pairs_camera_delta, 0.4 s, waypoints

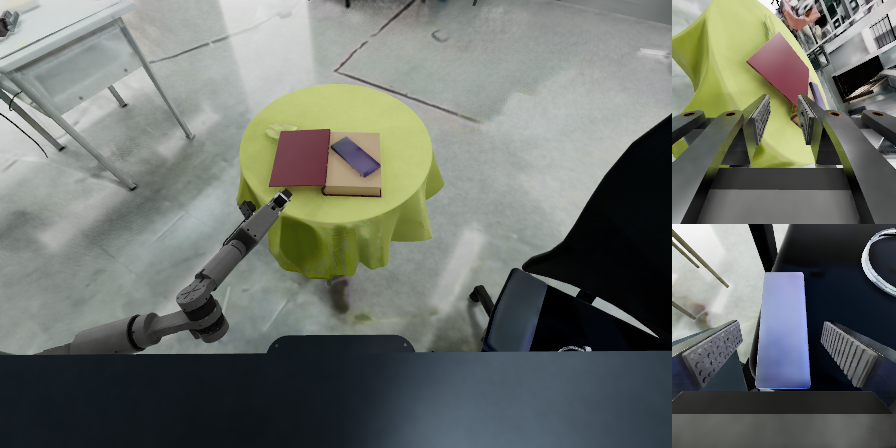R 426 436 747, 25 -12 96, 93 32 -21, 80. L -133 -60 707, 27 -53 81, 64 -52 -56, 30. Base. Camera 656, -2 -52 -85

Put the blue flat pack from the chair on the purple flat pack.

R: position x=+6 y=+2 z=+22 rotation rx=-0.1 ry=+0.1 rz=+0.0 grip=+1 | L: position x=+0 y=+0 z=+0 rotation rx=+0.1 ry=+0.0 rz=+0.0 grip=+2 | base forward=+0 left=+0 turn_left=+0.0
